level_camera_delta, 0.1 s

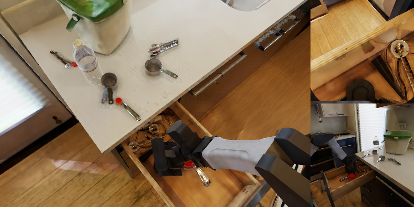R 46 751 133, -65 75 -12, -17 2 99, 60. Camera 615, 1 89 45, 100 -1 0

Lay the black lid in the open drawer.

R500500500500500500514
